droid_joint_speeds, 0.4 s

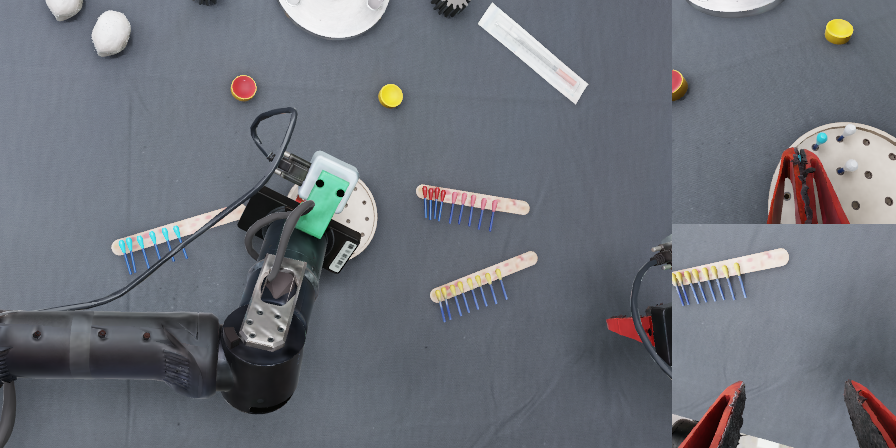R joints 21 111 -31 -23 -76 74, 256 -262 126, 7 19 -98, 15 -97 -18, 49. L joints 2 151 -56 92 76 -73, 404 46 40, 69 -34 -64, -44 -90 0, 4. Camera 300 191 719, 9 -24 -97, -3 -97 24

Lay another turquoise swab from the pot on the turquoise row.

[0.00, 0.00, 0.00, 0.00, 0.00, 0.00, 0.49, -0.06, 0.02, 0.07, -0.06, 0.10, -0.01, 1.00]
